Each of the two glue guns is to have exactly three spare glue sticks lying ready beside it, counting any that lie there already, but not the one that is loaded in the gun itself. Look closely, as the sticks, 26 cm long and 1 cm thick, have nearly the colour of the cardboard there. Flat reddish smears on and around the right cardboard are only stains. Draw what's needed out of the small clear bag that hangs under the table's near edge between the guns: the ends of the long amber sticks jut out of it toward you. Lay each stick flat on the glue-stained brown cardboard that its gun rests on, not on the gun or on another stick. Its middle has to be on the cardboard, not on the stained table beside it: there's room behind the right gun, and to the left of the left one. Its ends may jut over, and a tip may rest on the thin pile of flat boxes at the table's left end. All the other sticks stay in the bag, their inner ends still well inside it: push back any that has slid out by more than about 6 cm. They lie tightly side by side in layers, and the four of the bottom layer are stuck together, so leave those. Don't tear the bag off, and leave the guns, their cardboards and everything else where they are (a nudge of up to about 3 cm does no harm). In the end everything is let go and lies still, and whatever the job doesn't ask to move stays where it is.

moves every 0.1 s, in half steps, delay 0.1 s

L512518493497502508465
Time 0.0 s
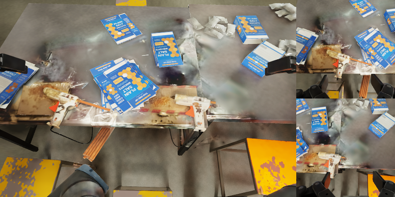C560 R590592326499589545600500502087 L408591323500589546600500500088

L522534488495502516465
L541564477490504527465
L559588469485506538490
L571608461482508546477
L579622456480510552494
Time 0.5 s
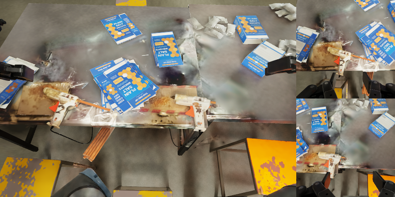C560 R590592326499589545600500502087 L412598321493590543600509498056

L583628454480510556500
L587630452482512557500
L587632452481512559500
L588632453481512559500
L589632451481512559500
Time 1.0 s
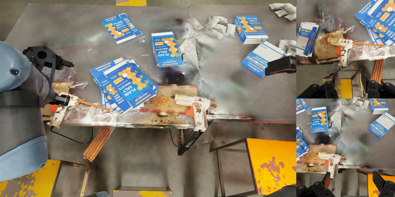C560 R590592326499589545600500502087 L425618314469589533593536490052

L589632451481512559500
L589632451481512559500
L589632451481512559500
L589632451481512562500
L589632451479512561500
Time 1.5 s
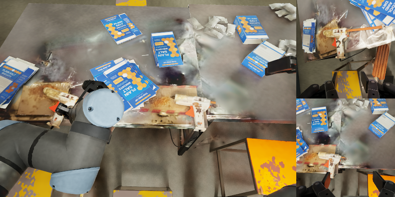C560 R590592326499589545600500502087 L438638307445580526577560480052

L589632451479512561500
L589632451479512561500
L581636457483512556500
L571642461482512553500
L549646470486510543500
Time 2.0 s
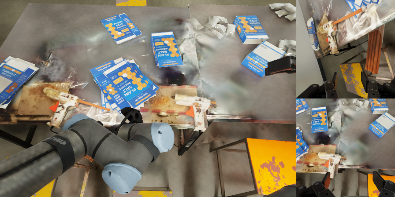C560 R590592326499589545600500502087 L452659300424562521554577468052

L529648478489508536500
L506646487492506523500
L488642497496504514500
L478628500497502508500
L472616503
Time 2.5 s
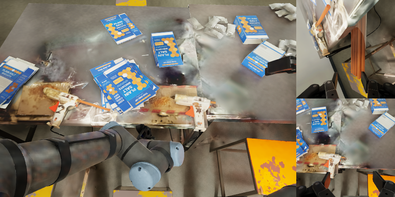C560 R590592326499589545600500502087 L455681297416550521539583461052

L476582504
L483554503
L491530503
L494514501
L497506501
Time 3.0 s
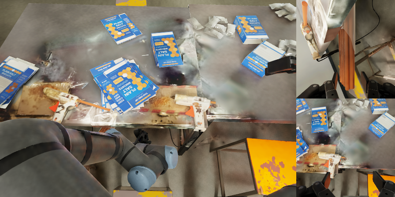C560 R590592326499589545600500502087 L453693297415549521538584461052

hold
hold
hold
hold
hold
L486508503501502498476
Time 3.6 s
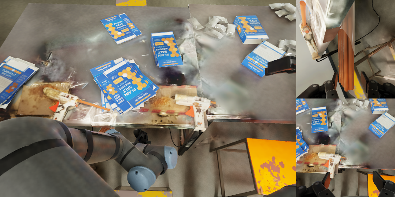C560 R590592326499589545600500502087 L452693297415549521538584461052

L471514507503502499476
L463520509503502499476
L460522510
L464520508501502498488
L468518508
